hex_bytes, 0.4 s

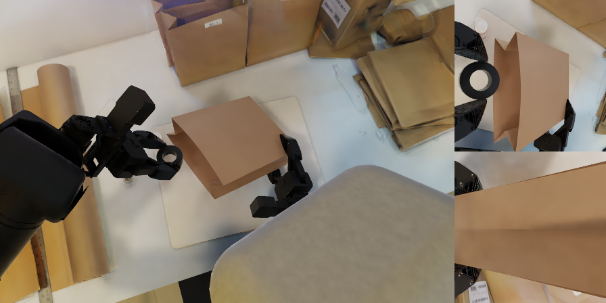R 131 830 251, -22 37 90, 36 -83 42, 69. L -125 683 179, 48 86 17, 57 -16 -80, 57. Camera 909, 0 96 27, 100 0 0

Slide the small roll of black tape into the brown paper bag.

800800800800800800B4B8618168D88098037E8D57
